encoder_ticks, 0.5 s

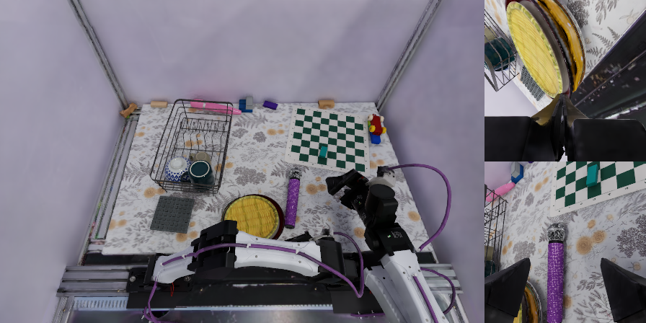R joints 6 26 20 -15 2 40, 247 -260 158, 94 7 -34, -16 -79 -59, 86. L joints -94 130 116 -93 -39 -31, 72 -50 115, 65 19 -74, -68 -30 -67, 0. Camera -185 50 917, 57 0 -82, -1 -100 0
2120,2343,2277,1875,2071,2500,86,984,3530,3364,991,1606,1693,0

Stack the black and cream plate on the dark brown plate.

2120,2343,2277,1875,2071,2500,86,998,3522,3333,1047,1626,1722,0
